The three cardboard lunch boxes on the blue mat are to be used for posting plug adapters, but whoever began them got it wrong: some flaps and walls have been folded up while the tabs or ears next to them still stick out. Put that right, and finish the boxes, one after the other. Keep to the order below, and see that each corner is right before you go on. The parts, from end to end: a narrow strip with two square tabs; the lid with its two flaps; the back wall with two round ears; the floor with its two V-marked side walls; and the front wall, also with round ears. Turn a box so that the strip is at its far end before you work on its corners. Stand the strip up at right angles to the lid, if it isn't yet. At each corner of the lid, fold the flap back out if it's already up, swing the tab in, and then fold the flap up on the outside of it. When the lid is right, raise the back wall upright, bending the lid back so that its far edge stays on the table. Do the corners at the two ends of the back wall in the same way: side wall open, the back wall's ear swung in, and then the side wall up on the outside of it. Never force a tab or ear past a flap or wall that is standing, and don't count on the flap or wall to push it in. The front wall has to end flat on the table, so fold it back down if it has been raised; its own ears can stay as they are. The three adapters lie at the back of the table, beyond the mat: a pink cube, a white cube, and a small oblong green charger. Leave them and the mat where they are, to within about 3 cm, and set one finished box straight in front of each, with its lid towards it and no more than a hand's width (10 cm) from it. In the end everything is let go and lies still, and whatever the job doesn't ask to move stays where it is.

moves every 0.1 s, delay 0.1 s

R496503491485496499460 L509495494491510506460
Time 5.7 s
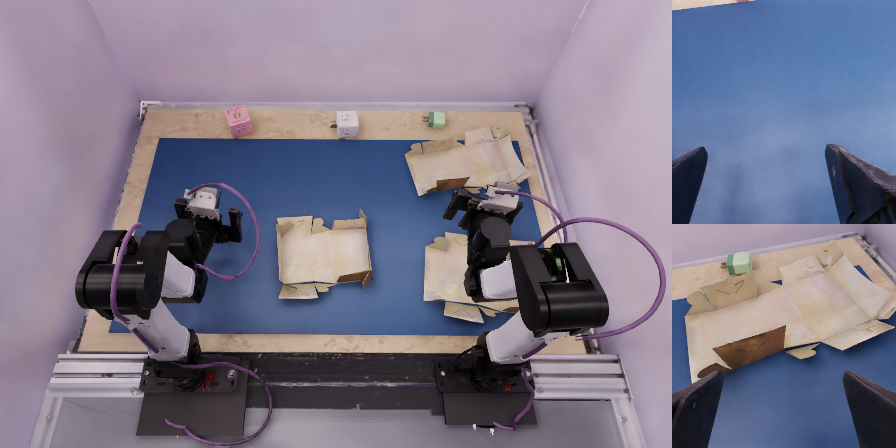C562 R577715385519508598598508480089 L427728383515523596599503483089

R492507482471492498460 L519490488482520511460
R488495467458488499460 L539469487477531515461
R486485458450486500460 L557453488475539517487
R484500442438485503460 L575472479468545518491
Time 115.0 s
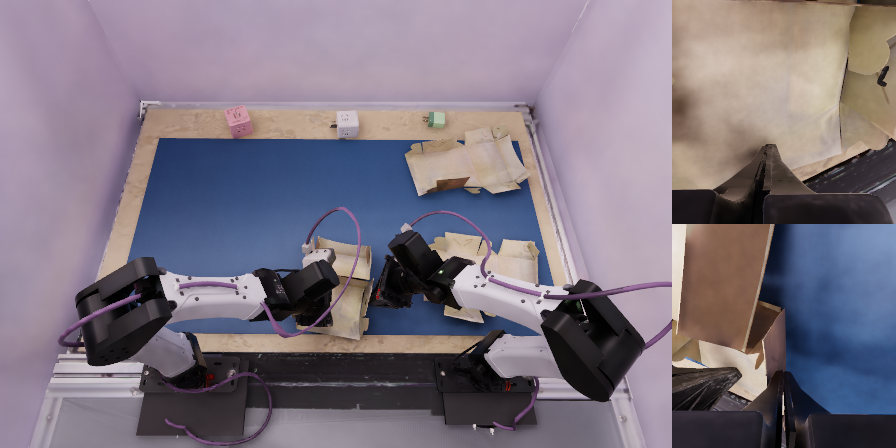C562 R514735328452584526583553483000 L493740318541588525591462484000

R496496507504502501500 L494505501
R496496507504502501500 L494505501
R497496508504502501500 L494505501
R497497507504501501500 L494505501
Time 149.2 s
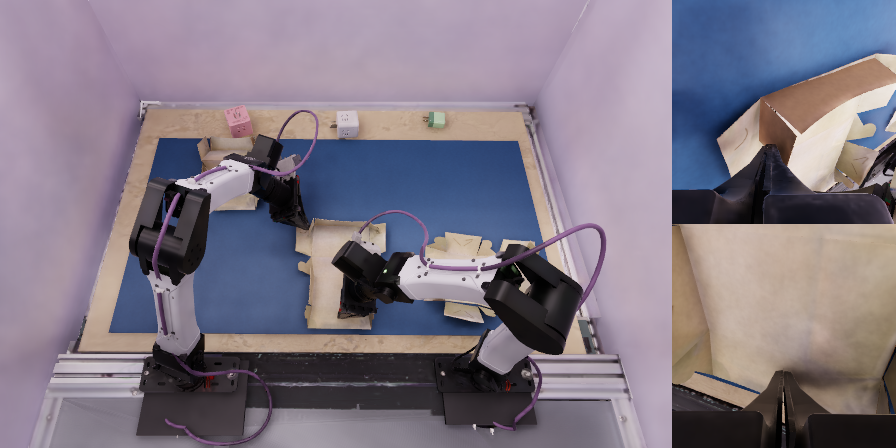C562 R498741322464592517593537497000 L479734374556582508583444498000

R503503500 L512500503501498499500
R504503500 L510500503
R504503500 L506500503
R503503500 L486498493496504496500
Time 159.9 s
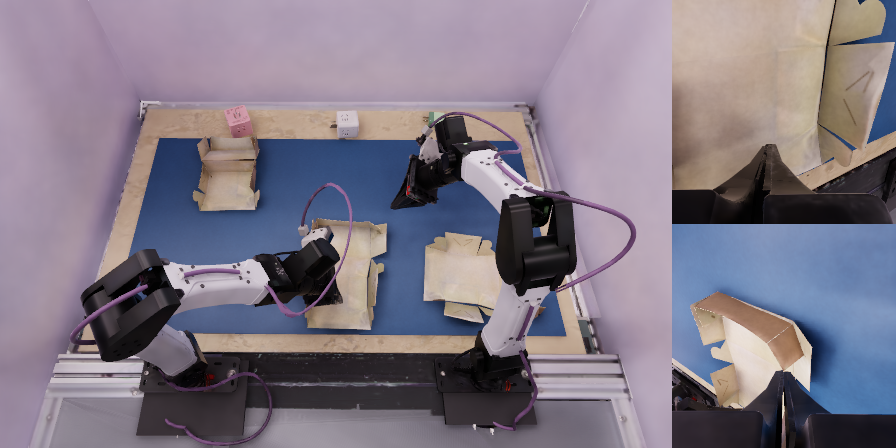C562 R529721382442579522580560497000 L498736329546583532588453496000

R495544485492497502500 L505513507502498499500
R496543482490497501500 L503512506
R496534483491497501500 L502509505
R497525485493498501500 L501507505
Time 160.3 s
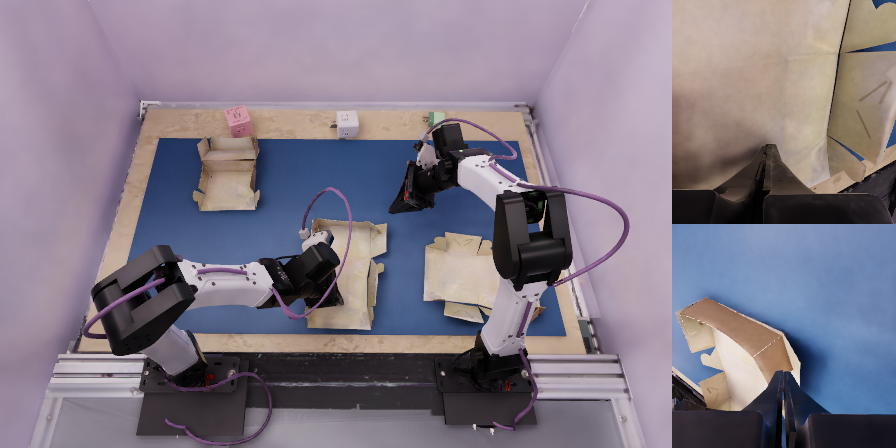C562 R529726382442578521580560497000 L498739330547582532588452496000

R497522486493498501500 L500507504
R497522484492498501500 L499507503
R497522484492498501500 L499507502
R497522484492498501500 L499507502
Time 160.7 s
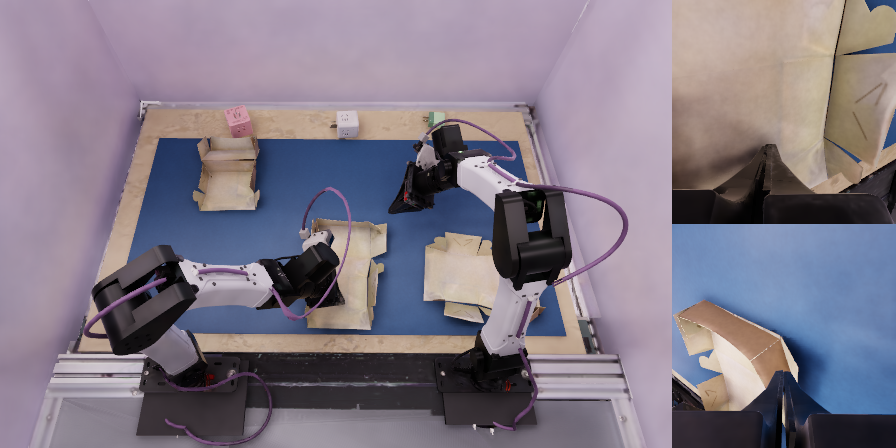C562 R528727382442578522580560498000 L499739330548581533587450496000

R497520485492498501500 L498507502
R498513489494498501500 L497506502500499503500
R498504494498498501500 L496506501500499503500
R498499497 L495506500500499504500
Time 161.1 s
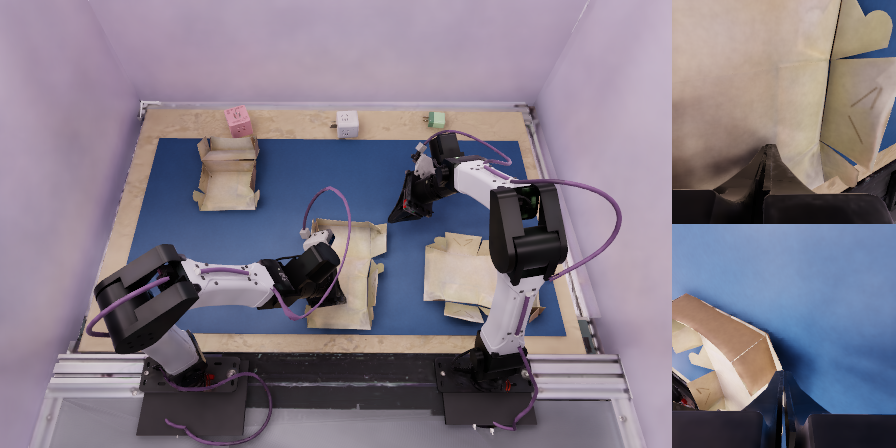C562 R528733379441579516579560494000 L500739331549580534586449496000

R499498498 L495506500500499504500
R499498499 L495506501500499504500
R499498499 L495506501500499504500
R499498499 L495506501500499504500
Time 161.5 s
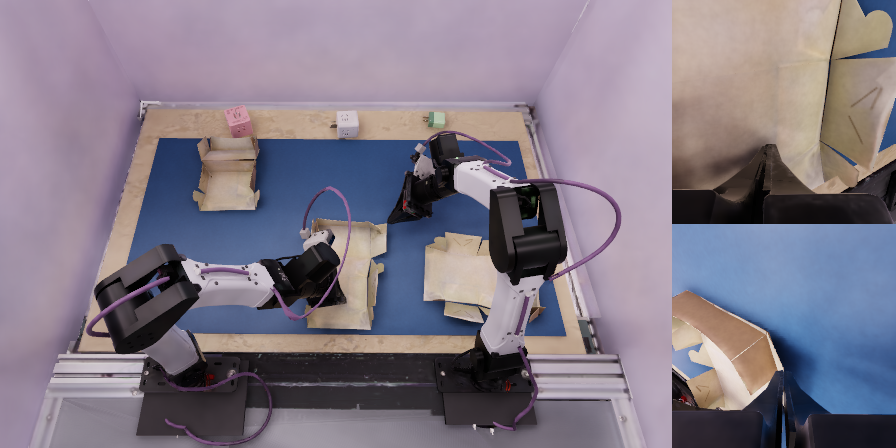C562 R528733378440579515579561495000 L500739331549580534586449496000

R499498499 L495506501500499504500
L495506501500499504500
L495506501500499504500
L495506501500499504500
L495506501500499504500
L495506501500499504500
L495506501500499504500
L495506501500499504500
R501498501 L495506501500499504500
R500498501 L495506501500499504500
R500498501 L495506501500499504500
R492502498499501496500 L495506501500499504500
R485506494499501492500 L495506501500499504500
R479506493499501492500 L495506501500499504500
R479504494499502493500 L495506501500499504500
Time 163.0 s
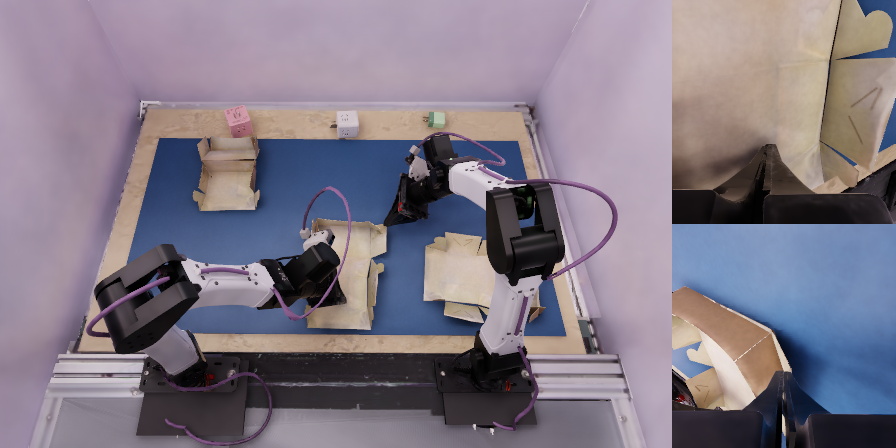C562 R524734376442580513581559496000 L500739331549580534586449496000

R484502499500503496500 L495506500500499504500
R488500503501504498500 L495506501500499504500
R489499505502504499500 L495506501500499504500
R488498506502503500500 L495506500500499504500
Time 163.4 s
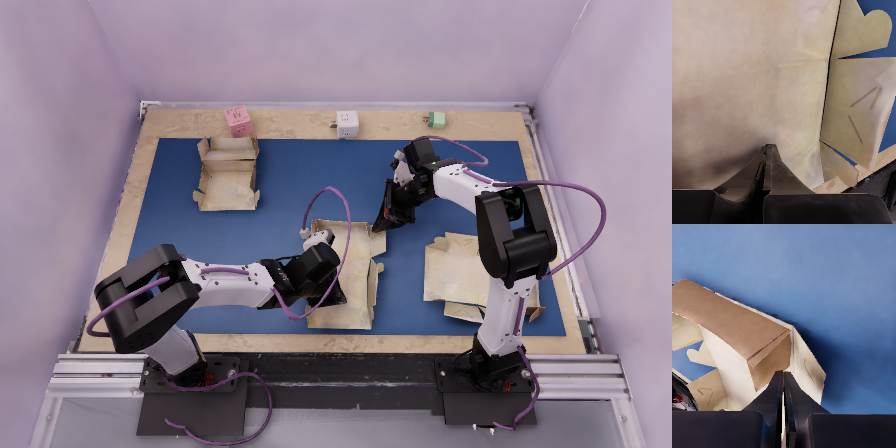C562 R518734373444582510583556496000 L500739331549580534586449496000

R492498506503503499500 L495506500500499504500
R496498507503503499500 L495506501500499504500
R516497497498498503500 L495506501500499504500
R533494486494493506500 L495506500500499504500
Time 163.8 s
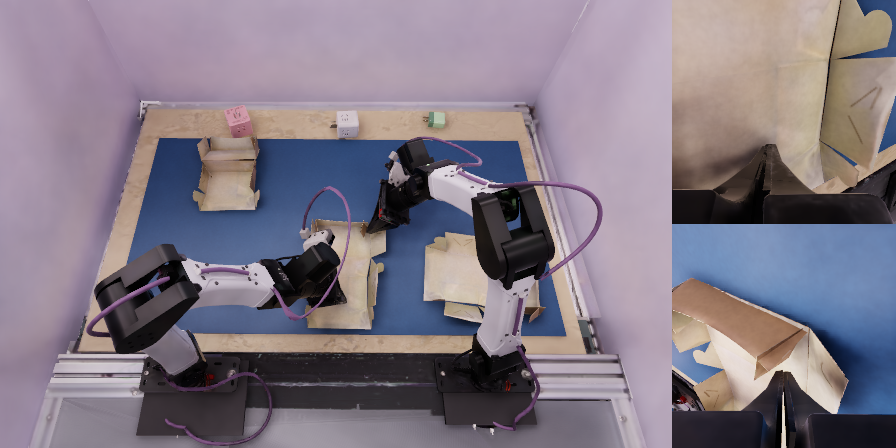C562 R515734372444582510582557496000 L500739331549580534586449497000

R547495486493494506500 L495506500500500504500
R556497489493497503500 L495506501500500504500
R539498492496498502500 L495506500500500504500
R519498492497497501500 L495506500500500504500
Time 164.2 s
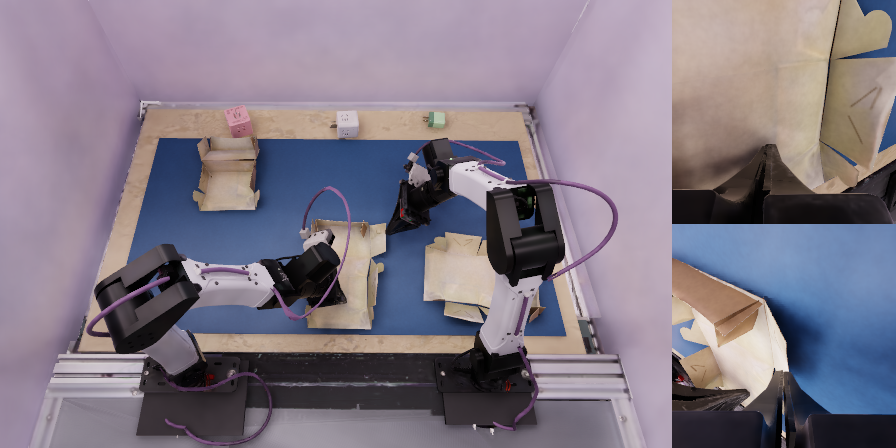C562 R526733371441581505580559495000 L500739331549580534586449497000

R505498494499497502500 L495506500500500504500
R500498496499497502500 L495506500500500504500
R499498498 L495506500500500504500
R500498499 L495506500500500504500
